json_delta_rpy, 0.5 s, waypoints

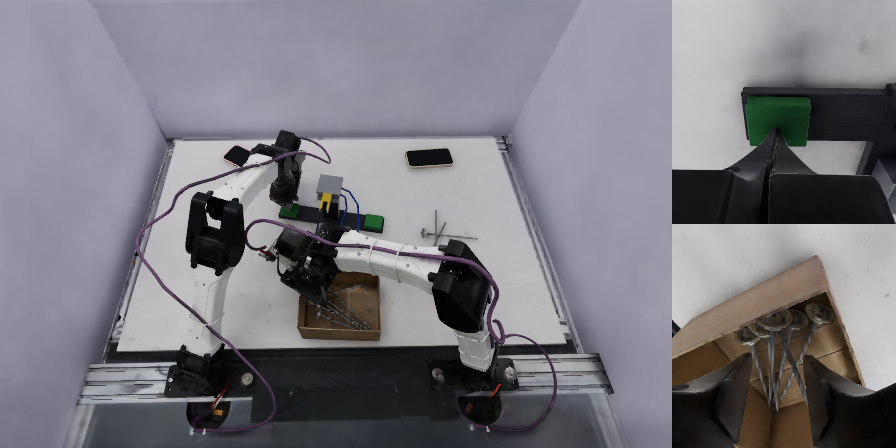R 183 54 86, 14 22 -97, 86 -50 0, 45. L 467 145 42, 30 -6 -95, -18 -98 0, 0. Camera -158 15 926, 53 -1 -85, -2 -100 0

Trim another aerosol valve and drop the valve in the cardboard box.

{"right": {"position": {"x": 8.2, "y": -18.4, "z": 32.2}, "rotation": {"roll": -0.9, "pitch": 1.4, "yaw": -6.4}}, "left": {"position": {"x": 4.1, "y": -1.1, "z": -28.8}, "rotation": {"roll": 0.2, "pitch": 0.8, "yaw": 0.1}}}
